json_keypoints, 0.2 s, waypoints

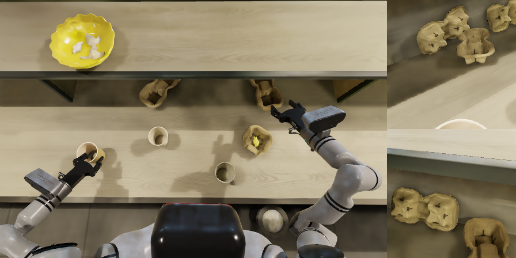R 431 -316 183, 79 24 -56, 30 -95 2, 64. L 264 362 92, 76 -37 -54, -50 -86 -11, 36. Camera 143 -10 858, 29 1 -96, 1 -100 -1
{"right": {"points": [335.9, -344.1, 250.9, 418.3, -275.7, 182.4, 443.5, -356.0, 184.1]}, "left": {"points": [172.5, 406.6, 155.8, 249.6, 337.9, 88.5, 277.6, 386.2, 94.7]}}

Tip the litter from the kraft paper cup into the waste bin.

{"left": {"points": [173.9, 405.7, 154.5, 251.2, 336.9, 87.6, 279.0, 385.2, 93.5]}}
